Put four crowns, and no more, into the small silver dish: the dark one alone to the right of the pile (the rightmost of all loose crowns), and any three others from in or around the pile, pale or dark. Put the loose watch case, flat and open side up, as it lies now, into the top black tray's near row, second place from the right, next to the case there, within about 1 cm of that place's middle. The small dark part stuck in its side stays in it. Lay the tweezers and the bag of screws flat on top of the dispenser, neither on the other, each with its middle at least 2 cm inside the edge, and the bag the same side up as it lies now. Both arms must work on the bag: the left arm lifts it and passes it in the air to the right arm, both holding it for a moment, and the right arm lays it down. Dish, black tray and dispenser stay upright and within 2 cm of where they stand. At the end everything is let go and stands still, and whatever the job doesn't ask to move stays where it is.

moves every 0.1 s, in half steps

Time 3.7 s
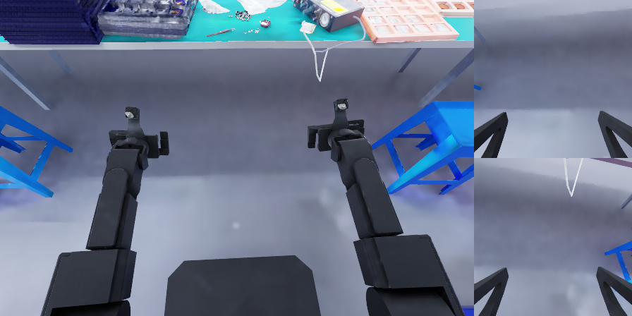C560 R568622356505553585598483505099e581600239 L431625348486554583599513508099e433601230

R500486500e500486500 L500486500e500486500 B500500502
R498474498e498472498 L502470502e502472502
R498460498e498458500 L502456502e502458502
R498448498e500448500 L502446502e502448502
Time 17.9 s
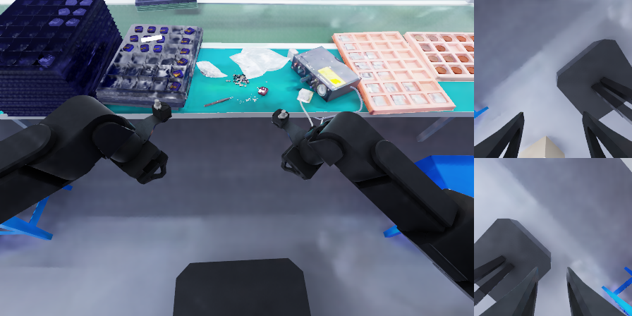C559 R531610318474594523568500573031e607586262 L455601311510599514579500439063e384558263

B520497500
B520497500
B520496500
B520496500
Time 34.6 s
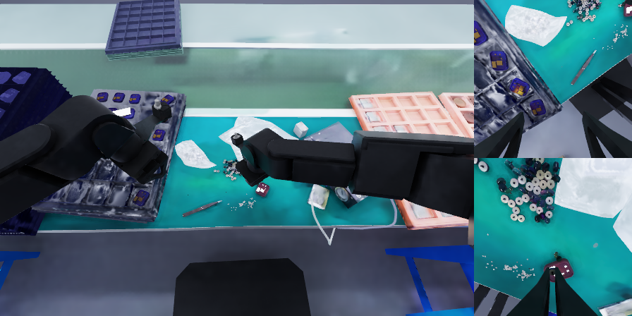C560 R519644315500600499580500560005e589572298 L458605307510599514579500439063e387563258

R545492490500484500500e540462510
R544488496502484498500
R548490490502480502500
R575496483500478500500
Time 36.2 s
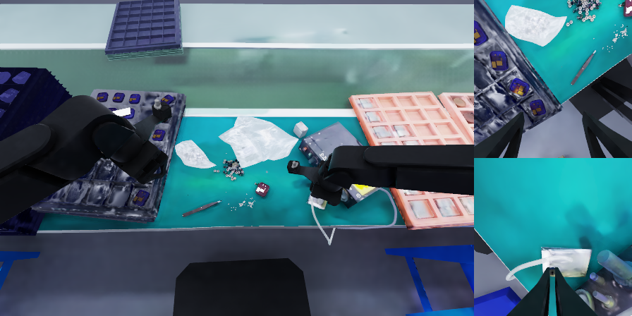C560 R561645304499600498541502591005e623552287 L458605307510599514579500439063e387563258

R546510504502494496500
R524514509e506502490
R512518509
R506522506
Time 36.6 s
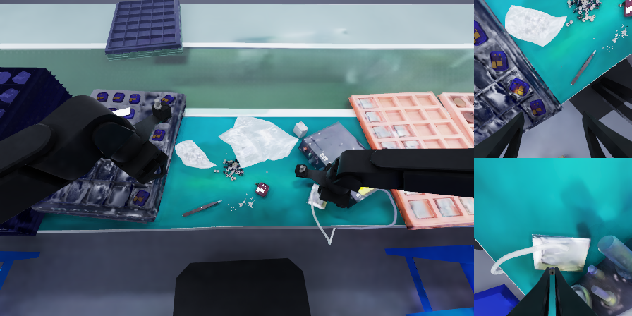C560 R566648304501600499538500592005e625551285 L458605307510599514579500439063e387563258

R502518506
R498516508
R494518504
R492520504
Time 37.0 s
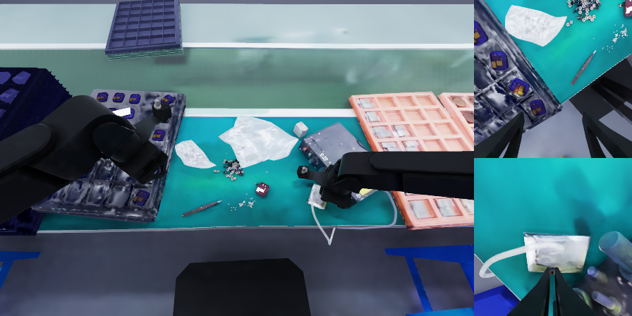C560 R568650304501600500540500592005e625552285 L458605307510599514579500439063e387563258

R488516503
R484508503
R484504501
R484504501
R484504501
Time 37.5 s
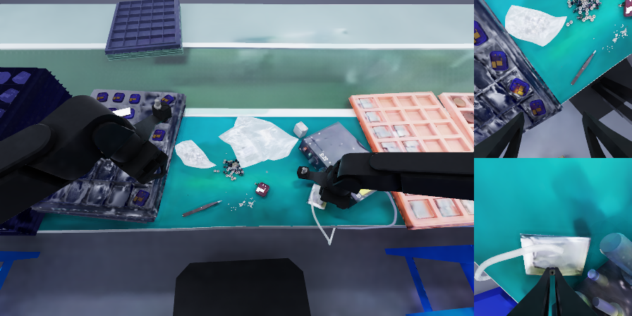C560 R568651304501600500540500592005e625553285 L458605307510599514579500439063e387563258

R484504501500496502514
R488502501500498502507
R494500504
hold
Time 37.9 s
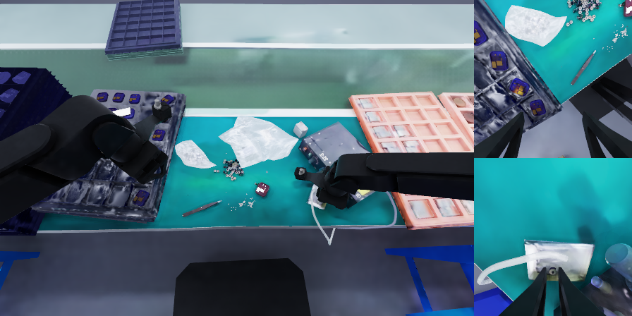C560 R567652304501600500539500592013e624554285 L458605307510599514579500439063e387563258

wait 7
R500484500
R500470500
R482456507500494500506
R465446518502488500506
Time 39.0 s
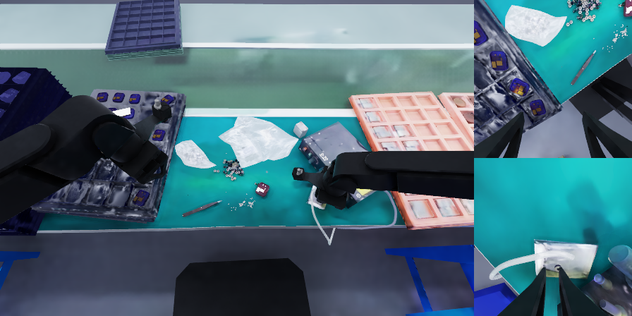C560 R565649304502600498536501593016e623553286 L458605307510599514579500439063e387563258

R442454531504484502500
R421468530504480504500
R415480524502478504500
R427484529502480502500
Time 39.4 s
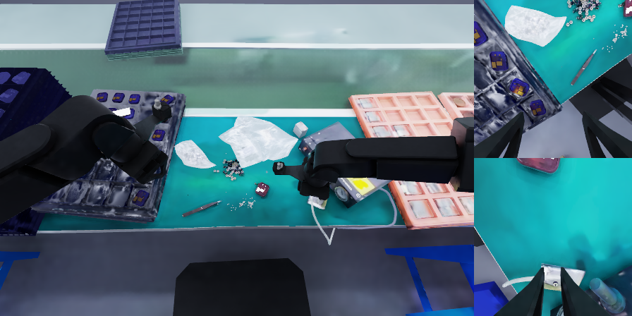C560 R552644307500600499525501597018e617553292 L458605307510599514579500439063e387563258

R434490533502482500500
R436494533502484498500e446514532
R433496531502484498500e443516529
R430496535504486500500
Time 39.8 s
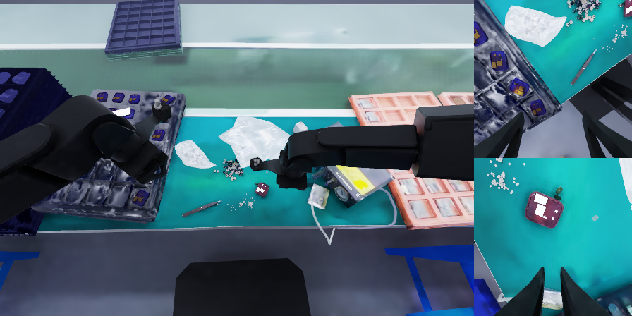C560 R537643312500600499511501599018e604556300 L458605307510599514579500439063e387563258

R435498529502484500500
R434496533502484500500
R434492539504484498500
R434494535502484498500
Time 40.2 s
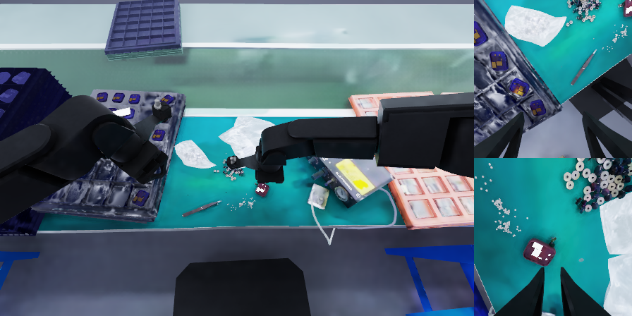C560 R522643316499600499499501600018e591558305 L458605307510599514579500439063e387563258

R435496531502484498500
R440500531502484496500
R440498533502484496500
R438496533502484496500e427498517
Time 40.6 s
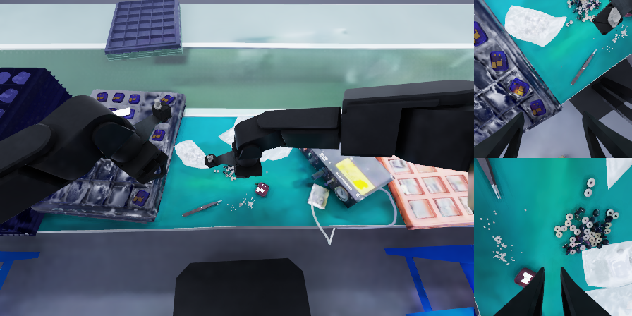C560 R509643320500600498486502599018e577558310 L458605307510599514579500439063e387563258

R438496535504484496500e425496513
R436498537504486500500
R442502533502486500500
R456502536504490496500
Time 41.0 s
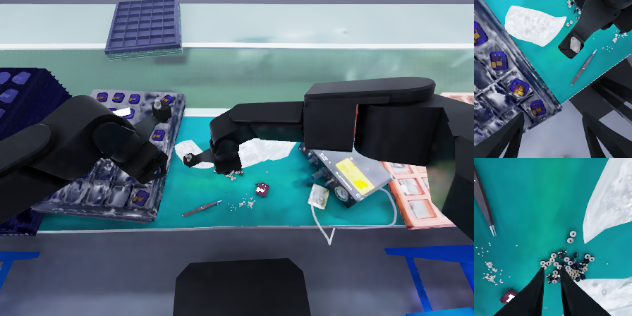C560 R495644324499600498474502597018e562558312 L458605307510599514579500439063e387563258

R470506533506492494500
R481508525504492496500
R491504520504496496500
R503508520504500496500
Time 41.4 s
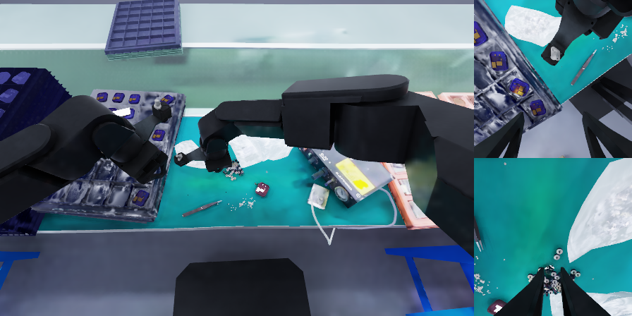C560 R490646326499600499471501596018e554557312 L458605307510599514579500439063e387563258

R507512514
R509516512
R506516506
R506518502
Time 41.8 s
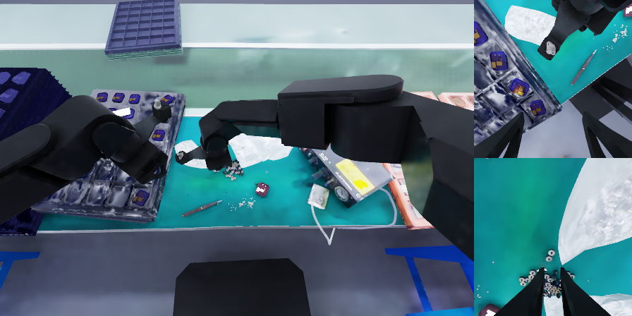C560 R490648328499600500471500596018e552558311 L458605307510599514579500439063e387563258

R506520498
R506518498
R506512500
R506506500e500508496
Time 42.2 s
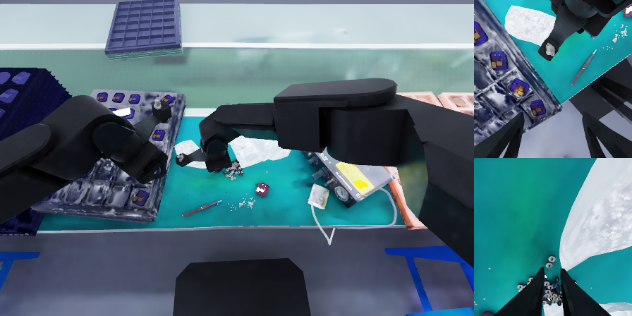C560 R489650328500600500471500596018e551559311 L458605307510599514579500439063e387563258

R508504500e504508496
R502502496
R506500502
R506498504
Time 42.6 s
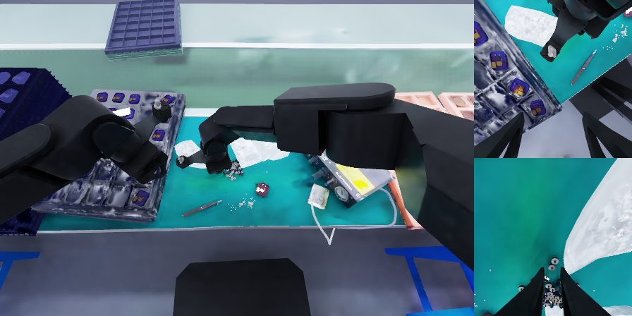C560 R490651327500600500470500595018e551560310 L458605307510599514579500439063e387563258

R506498504
R506498504
R504498504
R502496504
R502496502
hold
hold
R504500502
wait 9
R504498500
R508498500
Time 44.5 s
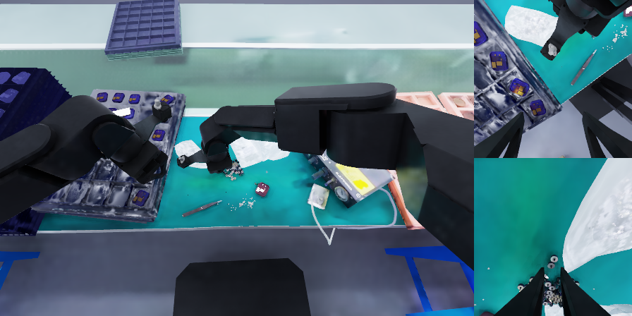C560 R490651328500600500471500596018e551560310 L458605307510599514579500439063e387563258

R506500500
R500502498
R496500496
R496500496
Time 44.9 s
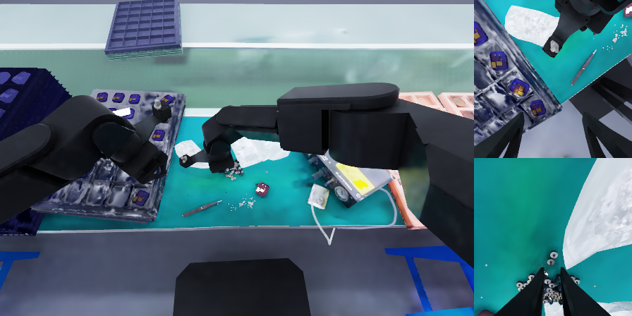C560 R492651328501600500471500596018e552560310 L458605307510599514579500439063e387563258

R496498498
R496498498
R496498498
R494500496
R494500496
R496498498
R496498498
R496498498
R498500498
R498498498
R492498496
R488498493
R488500493
R486502491
R488506491
R490512492
R494512494
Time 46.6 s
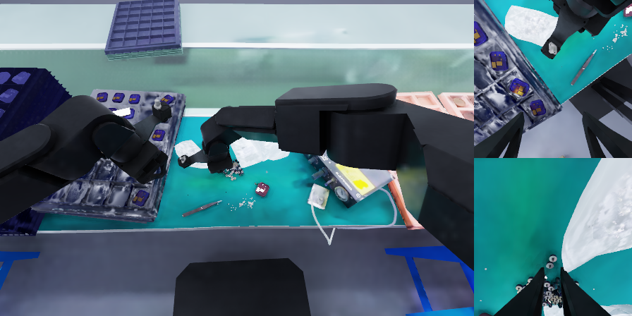C560 R491652328500600500471500596018e551560310 L458605307510599514579500439063e387563258

R496508492
R496504492500498498495
R496504492500498498495
R494504492500498500495
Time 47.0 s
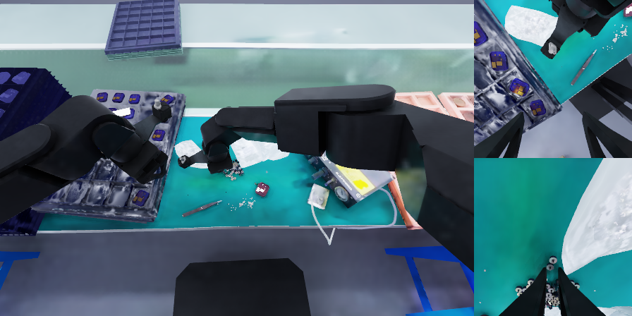C560 R490652328500600500471500596013e551560310 L458605307510599514579500439063e387563258

R494504492500498500495
R496502492500498500495
R496500494500498500495
R498500498500500500495
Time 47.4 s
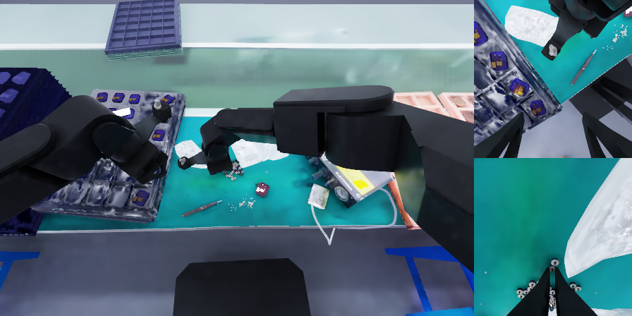C560 R490653328501600500471500596005e551561310 L458605307510599514579500439063e387563258

R498500498500500500495
R498500498500500500495
R498492498498500500508
R500484498
R498468500
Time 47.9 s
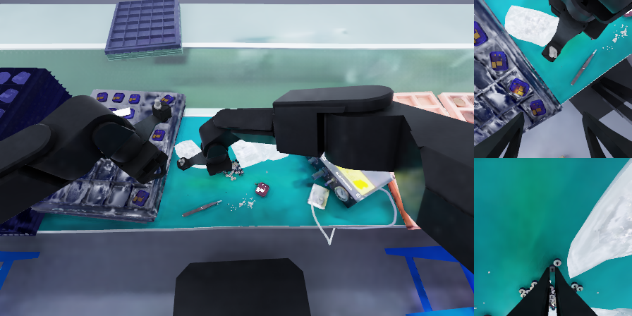C560 R490652326502600499470501595005e551561310 L458605307510599514579500439063e387563258

R498454504
R501460514
R511472527
R519486525
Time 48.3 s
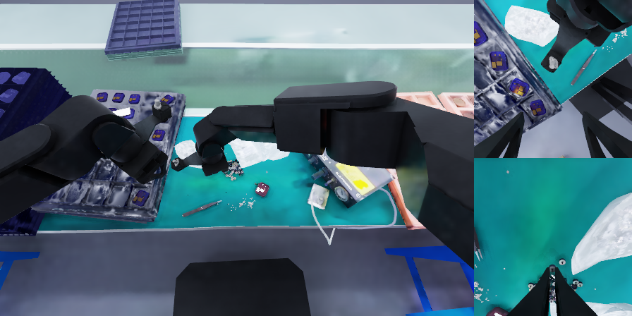C560 R488648324501600499468501595005e551559310 L458605307510599514579500439063e387563258

R517490521
R515490519
R511490519
R504492510
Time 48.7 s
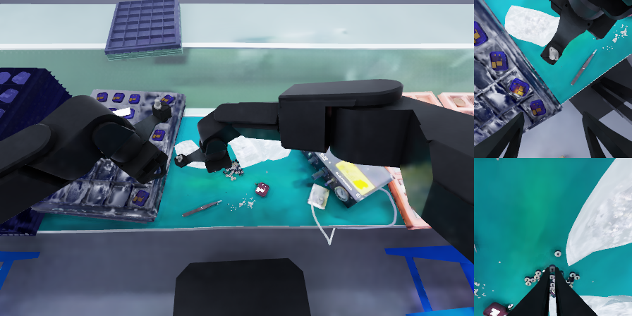C560 R490647326501600499470501595005e553559311 L458605307510599514579500439063e387563258

R500494504
hold
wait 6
R520488493500506500500
R543476486500512500500
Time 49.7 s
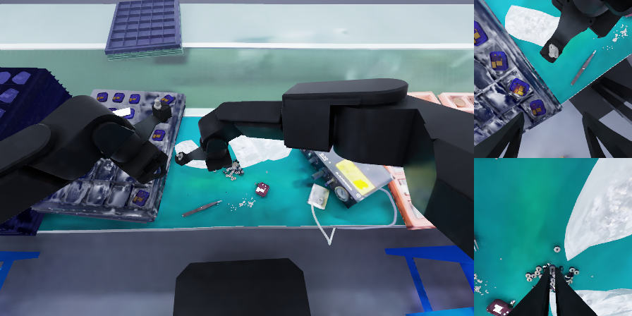C560 R492645326501600500474500597005e557559311 L458605307510599514579500439063e387563258

R563480477500514502500
R568490469500516502500
R560496461498516502500
R558504453496514502500
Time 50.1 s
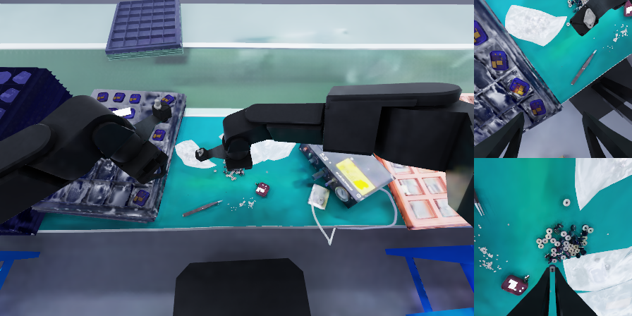C560 R505642325502600502486498599005e572559310 L458605307510599514579500439063e387563258

R560506453496514502500
R564504459496514502500
R568504461496514502500
R566504461498516502500
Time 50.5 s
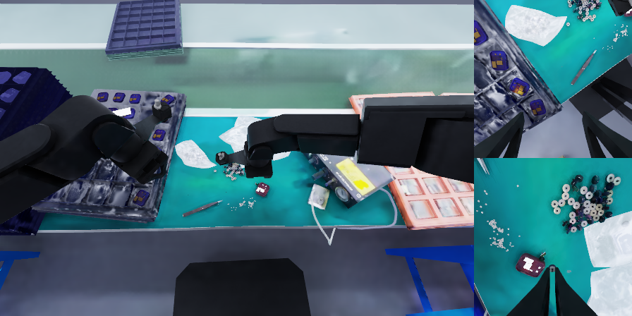C560 R519642319501600501500499600005e589561305 L458605307510599514579500439063e387563258

R564504461498516502500
R564506459498514502500
R566504463498514500500
R566504463498516500500
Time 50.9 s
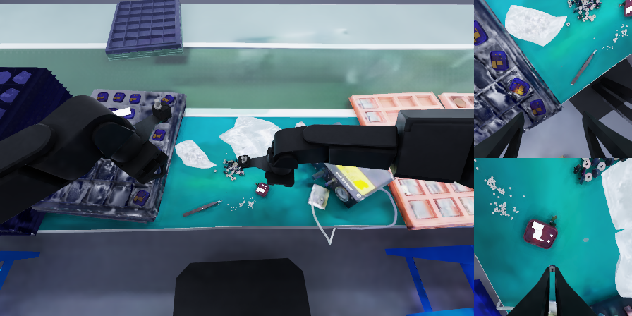C560 R533642314501600501512499599005e603561299 L458605307510599514579500439063e387563258

R566504463498516500500
R566504463498516502500
R566504463498516502500
R570504465498516500500
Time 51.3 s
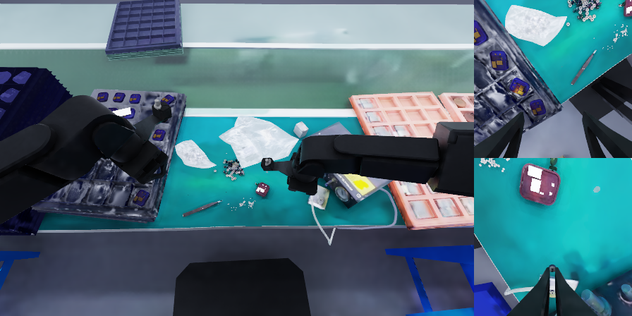C560 R547642309501600500525500597005e615559291 L458605307510599514579500439063e387563258

R568504465498516500500
R566506465498516500500
R539506474498508500500
R531514477498506500500
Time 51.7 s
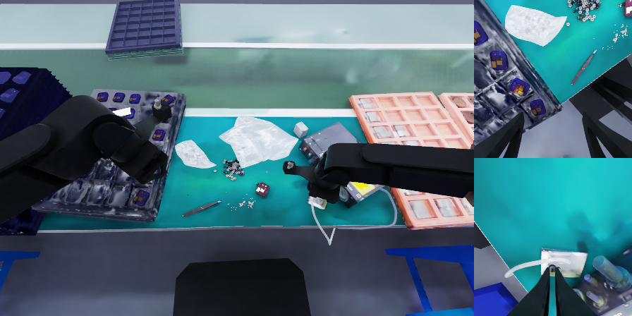C560 R558643305501600500534500594005e624556284 L458605307510599514579500439063e387563258

R525520481500506500500
R537526476498508498500
R533524477498508498500
R519524487
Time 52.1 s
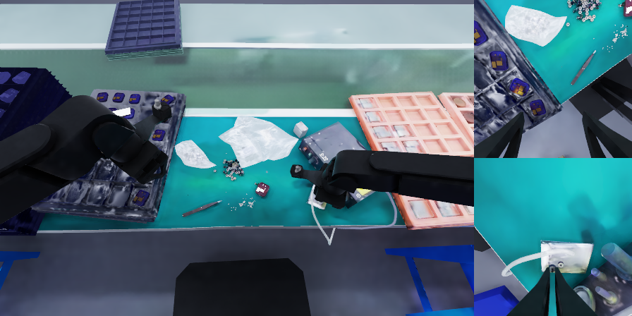C560 R562645303500600500538500592005e626556281 L458605307510599514579500439063e387563258

R508526490
R504528492
R502530490
R501528488
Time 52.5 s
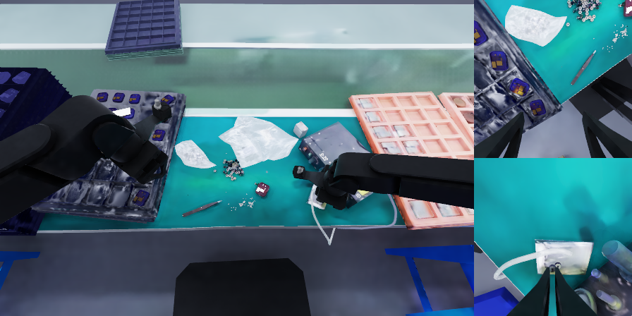C560 R565648303501600501540499592005e626557280 L458605307510599514579500439063e387563258

R497528488e490522494
R493528486e490524496
R487522487
R484512495
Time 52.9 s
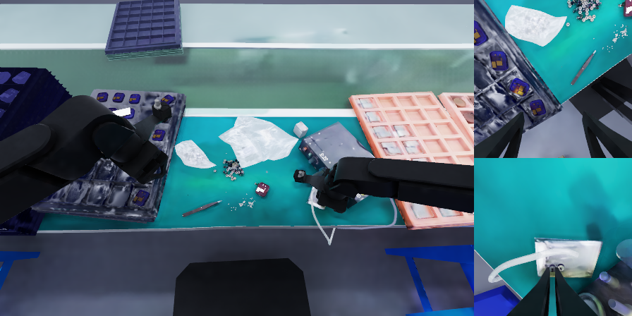C560 R566651302502600500540499592005e626559279 L458605307510599514579500439063e387563258

R484508497
R484508497
R484508497498498502514
R484508497498498502507
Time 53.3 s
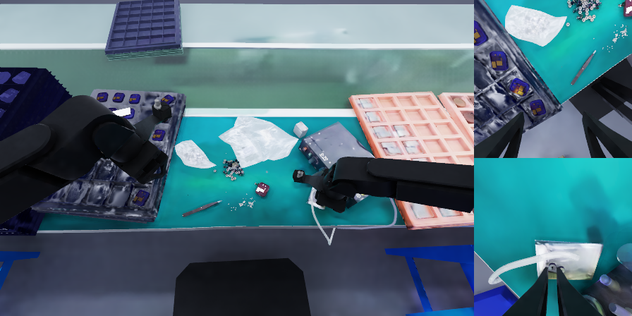C560 R565651302502600500539499592009e626559279 L458605307510599514579500439063e387563258

R488506495
R494504494
R498504494
R498502494
R498502496
R498502496
R498502496
R498502496
R498502496
R498502496
R498502496
R498500496
R498500496
R498486496
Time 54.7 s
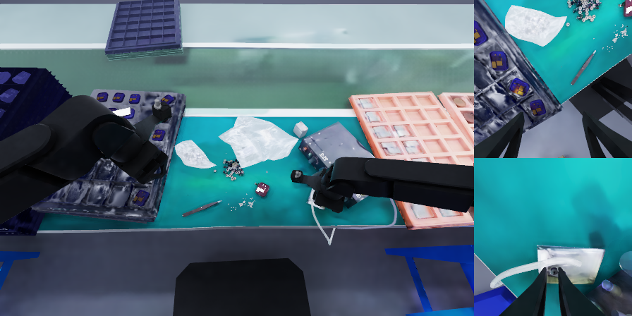C560 R564652302501600500539500592013e625560280 L458605307510599514579500439063e387563258

R498472496
R478458505500490502500
R461446520504484502500
R442452537506480502500
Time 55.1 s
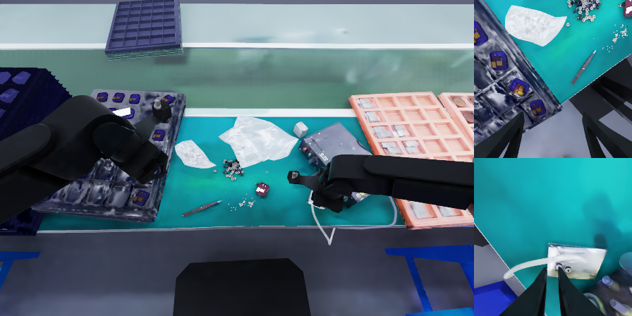C560 R562648301503600497535502594013e625559281 L458605307510599514579500439063e387563258

R420462540506474504500
R422476535504476502500
R432484537504478500500
R440492537502480498500
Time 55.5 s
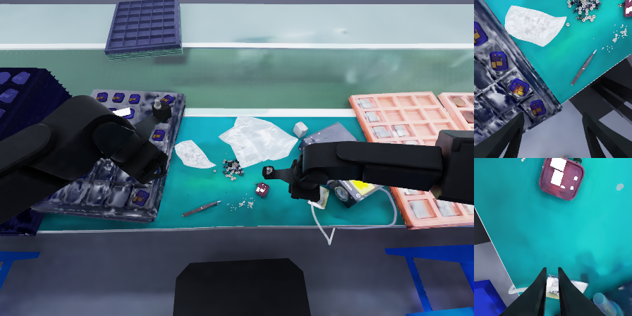C560 R544644306500600499516502599013e613561290 L458605307510599514579500439063e387563258

R438492539502480498500
R434492539504478498500
R436492539504480498500
R436492539504480498500
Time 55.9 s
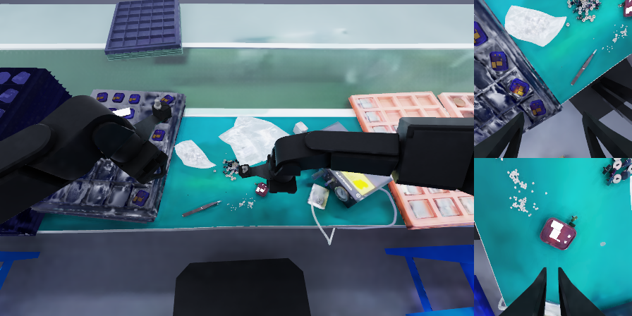C560 R530644310499600498500502600013e601563298 L458605307510599514579500439063e387563258

R438492541504480498500
R438492543504480498500
R438492543504480496500
R438492541504480496500
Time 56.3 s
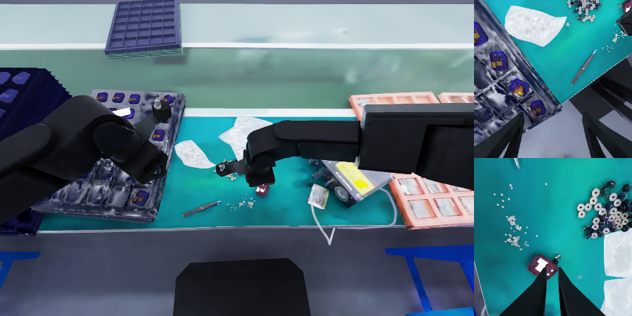C560 R516644315500600499484501599013e586563305 L458605307510599514579500439063e387563258

R436492541504480498500
R440492543504480498500
R440492545504482496500
R440492547506482496500
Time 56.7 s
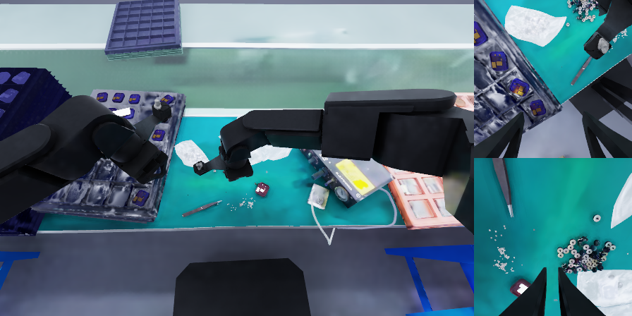C560 R501644319499600498469502595013e570561310 L458605307510599514579500439063e387563258

R440492547506480496500
R470492539504490496500
R476498539506492496500e458490504
R478504535504490496500e456492502
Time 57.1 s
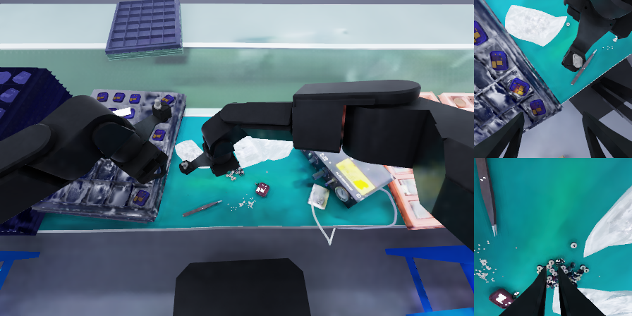C560 R493645323501600499458501591013e558559311 L458605307510599514579500439063e387563258

R464502534502492498500
R463496524504492500500
R487496525506496498500
R509504526
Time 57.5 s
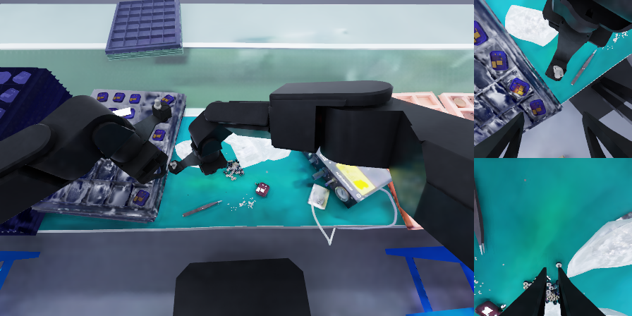C560 R486646324499600498454501589013e549559310 L458605307510599514579500439063e387563258

R513508525
R507508518
R503508512
R505510512
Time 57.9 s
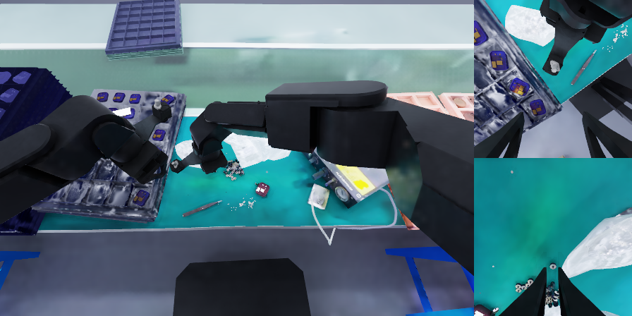C560 R485648326499600500454500589013e547559310 L458605307510599514579500439063e387563258

R510514508
R510514508
R510508508
R508500508
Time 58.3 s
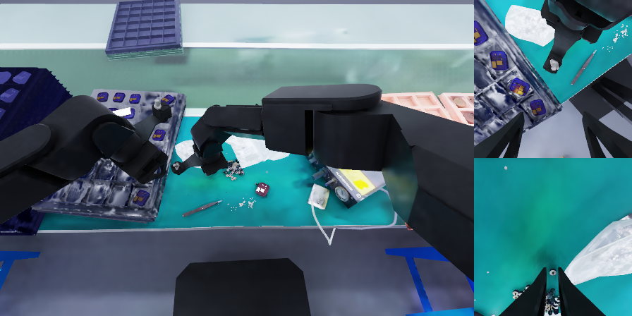C560 R486651326500600500454500589013e546560309 L458605307510599514579500439063e387563258

R508496508
R508496508
R508496508
R508496508
R506496508
R504496508
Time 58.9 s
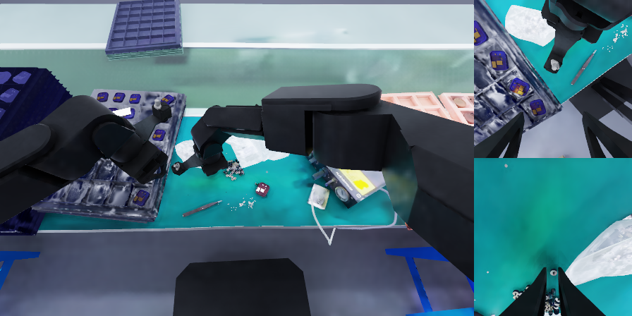C560 R486651326500600500454500589013e546560309 L458605307510599514579500439063e387563258

R504496506
R504496506
R502496506
R504496506
R504498504
hold
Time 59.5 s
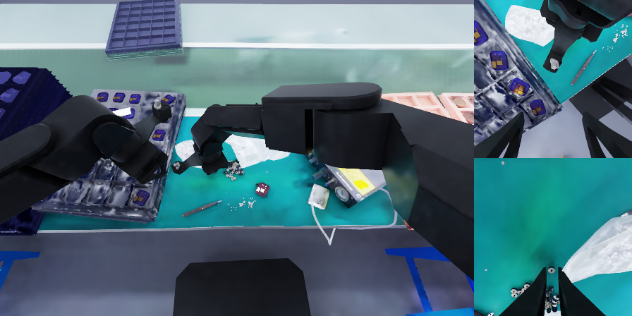C560 R486651327501600501454500589013e546559310 L458605307510599514579500439063e387563258

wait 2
R500504498
R498506498
R500512498
R500514496
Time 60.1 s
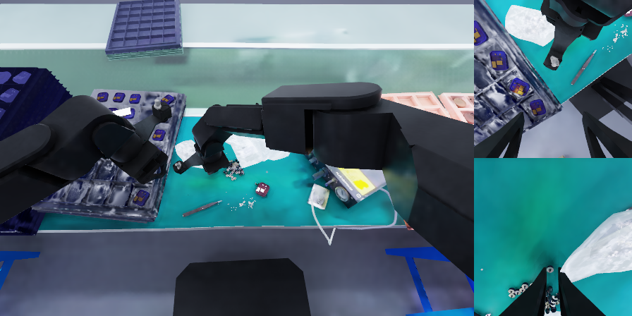C560 R487652328501600501454499589013e546559310 L458605307510599514579500439063e387563258

R498510494
R492506490
R493506488496500502495
R493506488498500500495
